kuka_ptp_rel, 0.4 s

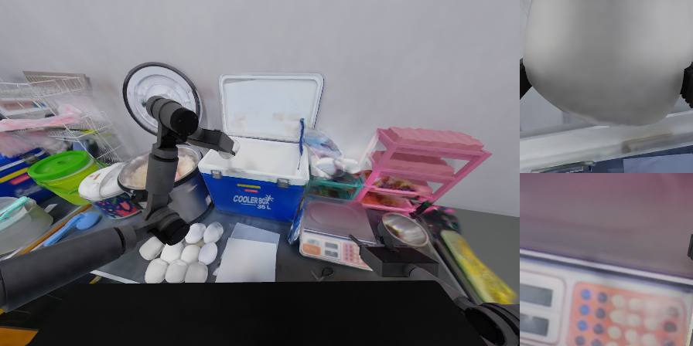R joints 66 -70 -68 -138 28 64 3, 407 -409 193, 81 -2 -59, -3 -100 0, 92. L joints -144 -112 117 -97 0 113 -15, 668 140 421, 62 -24 -74, -36 -93 0, 71. Torso joints 666. Base. Camera 139 -2 746, 77 -1 -64, -1 -100 0

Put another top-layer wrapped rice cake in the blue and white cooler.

L: PTP_REL {A1 1.35, A2 1.17, A3 -0.39, A4 17.49, A5 -0.28, A6 -21.65, A7 1.50}
L: GRIP(59.8)
